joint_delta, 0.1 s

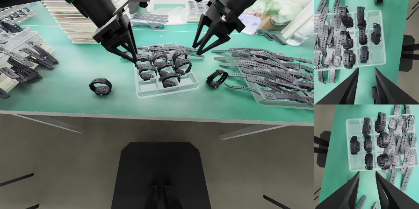R joints -103 43 95 -96 -102 44 67, 513 -108 109, -5 44 -90, 99 12 0, 38. L joints 102 -46 -92 111 102 -19 -69, 479 95 106, 3 -42 -91, -100 -10 1, 38. Torso joints 200. Base. Camera 217 24 263, 49 0 -87, 0 -100 0

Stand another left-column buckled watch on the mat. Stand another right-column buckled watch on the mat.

R501492500507500500499501 L500510500491499501501501 B500500500
